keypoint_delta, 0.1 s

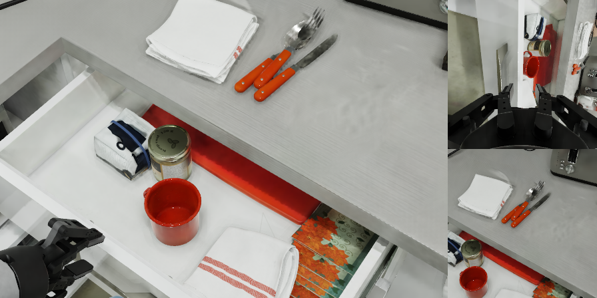R -183 743 377, 45 66 61, 38 -76 53, 40. Camera 750, 0 80 59, 100 0 0

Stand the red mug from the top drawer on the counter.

R541436554460535446479557469
